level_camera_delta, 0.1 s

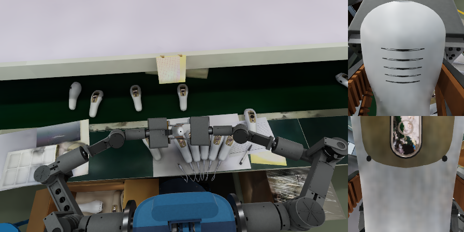R 5 896 373, -95 30 12, 1 41 -91, 63. L 10 863 359, 95 25 17, 5 40 -92, 47. Camera 1124, -2 89 46, 100 2 0

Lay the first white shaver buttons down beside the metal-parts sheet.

R512497499500500500498 L500500500500500500454
